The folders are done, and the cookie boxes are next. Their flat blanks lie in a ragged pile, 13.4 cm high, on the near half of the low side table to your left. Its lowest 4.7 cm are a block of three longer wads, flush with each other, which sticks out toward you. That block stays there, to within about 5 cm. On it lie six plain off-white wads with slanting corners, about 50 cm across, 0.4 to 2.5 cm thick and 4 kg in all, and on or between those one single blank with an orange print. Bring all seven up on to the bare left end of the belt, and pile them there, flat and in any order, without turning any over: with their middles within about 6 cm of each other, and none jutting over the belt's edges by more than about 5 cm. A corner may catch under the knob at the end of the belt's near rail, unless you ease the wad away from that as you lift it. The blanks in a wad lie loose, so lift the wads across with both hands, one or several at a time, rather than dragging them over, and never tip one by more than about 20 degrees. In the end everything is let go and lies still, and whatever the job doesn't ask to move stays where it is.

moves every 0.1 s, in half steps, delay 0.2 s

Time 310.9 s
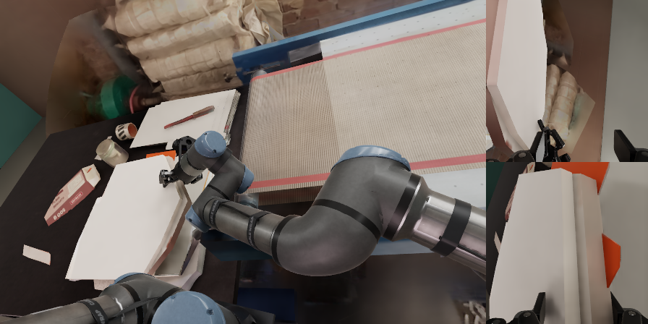C546 R364671397421560515561573531059 L353654306470491595479403485069

L423534422499516506500
L404540418500520508500
L384546419502522508500
L363550426502524508500
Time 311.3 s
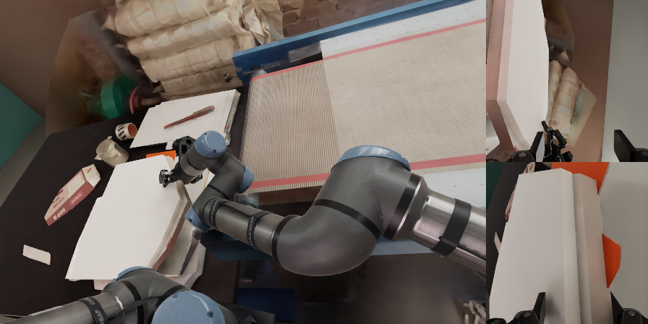C546 R364671397421560515561573531059 L347657299475491596480403486069

L345554439502526508500
L329558457502528510500
L316560479500528510500
L307562501500528510500
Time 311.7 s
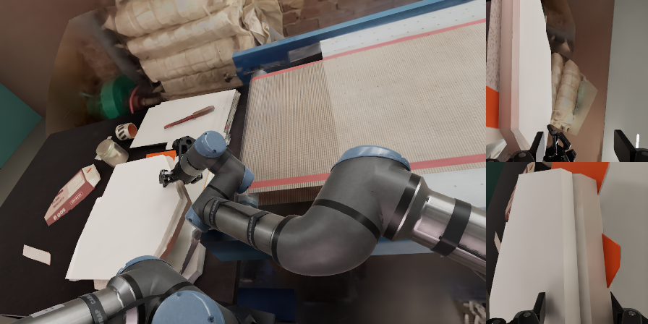C546 R364671397421560515561573531059 L332662289485490598482402487069

L303562529500528510500
L304562556502528510500
L308562581502530510500
L317560604502528508500
